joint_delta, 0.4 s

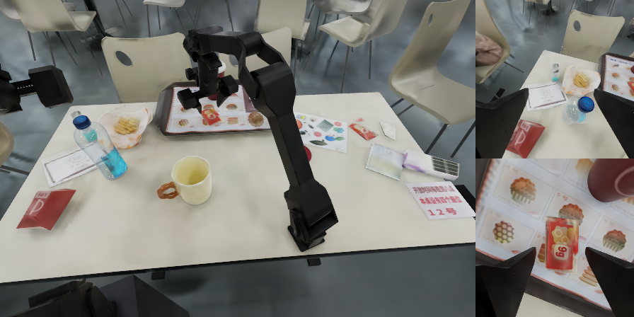R joints 9 132 114 -61 0 1, 484 -153 48, 17 3 -98, 14 -99 0, 64. L joints 0 71 74 -43 0 -1, 359 229 271, 76 0 -65, 1 -100 1, 86. Camera -126 -2 547, 58 -24 -78, -38 -92 0

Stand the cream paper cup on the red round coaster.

R500498556442500500496
